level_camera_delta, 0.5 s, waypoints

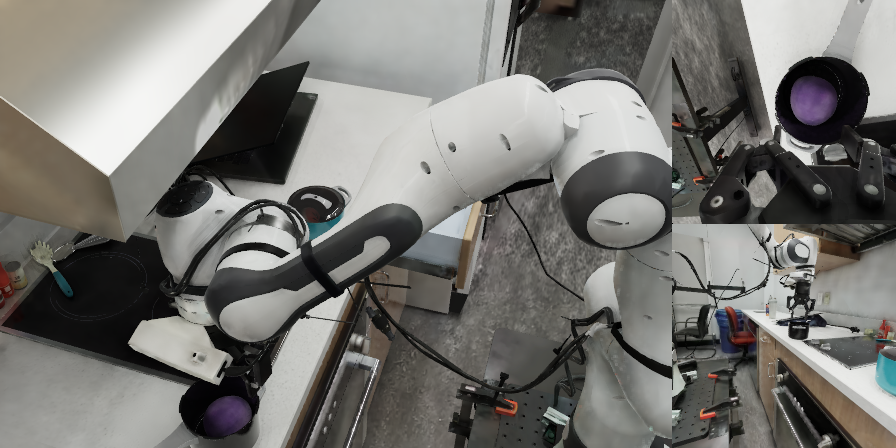R -150 872 639, 7 100 -2, -87 7 48, 70. Camera 1176, 0 66 75, 100 0 0

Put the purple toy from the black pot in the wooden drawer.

R485501488503509507499
